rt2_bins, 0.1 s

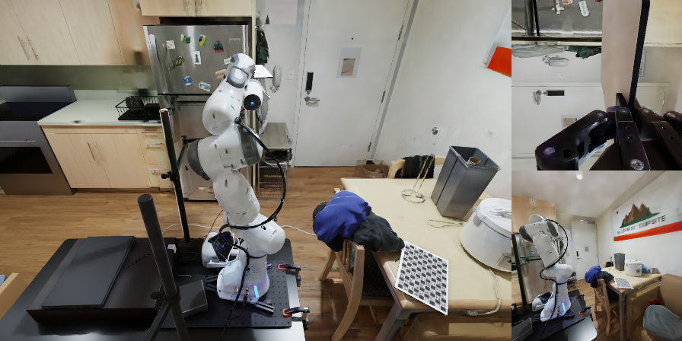R 639 -11 721, 100 -1 5, -5 1 100, 7. Camera -669 11 1017, 84 -3 -54, -3 -100 0

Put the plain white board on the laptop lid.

0 125 134 130 128 128 131 255
